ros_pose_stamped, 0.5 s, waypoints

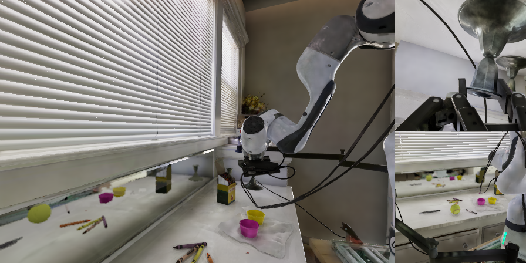R 333 -415 142, -9 -80 -59, 98 4 -20, 38. Camera 425 517 330, 19 -98 -2, -98 -19 1
pose: {position: {x: 0.3334, y: -0.4151, z: 0.1424}, orientation: {x: 0.588, y: 0.672, z: -0.370, w: 0.257}}
gripper: {position: 0.0381}

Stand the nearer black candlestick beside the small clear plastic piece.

pose: {position: {x: 0.2614, y: -0.3267, z: 0.1141}, orientation: {x: 0.676, y: 0.579, z: -0.416, w: 0.184}}
gripper: {position: 0.0000}
